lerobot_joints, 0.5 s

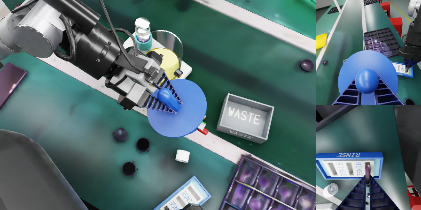R joints -16 -49 42 -133 -45 83 64, 195 -114 51, 2 21 -98, -100 4 -1, 9. L joints -16 47 -1 -135 81 65 123, 338 50 302, 33 -83 -45, -95 -28 -17, 22. Camera 188 -68 869, 21 24 -95, 75 -66 0
{"right_j1.pos": -16.1, "right_j2.pos": -48.9, "right_j3.pos": 41.5, "right_j4.pos": -133.0, "right_j5.pos": -44.7, "right_j6.pos": 83.1, "right_j7.pos": 64.5, "right_grip.pos": 8, "left_j1.pos": -15.6, "left_j2.pos": 46.9, "left_j3.pos": -1.4, "left_j4.pos": -135.4, "left_j5.pos": 80.9, "left_j6.pos": 64.8, "left_j7.pos": 122.6, "left_grip.pos": 21}

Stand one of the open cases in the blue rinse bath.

{"right_j1.pos": -15.6, "right_j2.pos": -48.4, "right_j3.pos": 42.3, "right_j4.pos": -131.3, "right_j5.pos": -43.7, "right_j6.pos": 81.7, "right_j7.pos": 63.6, "right_grip.pos": 0, "left_j1.pos": -15.6, "left_j2.pos": 46.9, "left_j3.pos": -1.4, "left_j4.pos": -135.4, "left_j5.pos": 80.9, "left_j6.pos": 64.8, "left_j7.pos": 122.6, "left_grip.pos": 0}
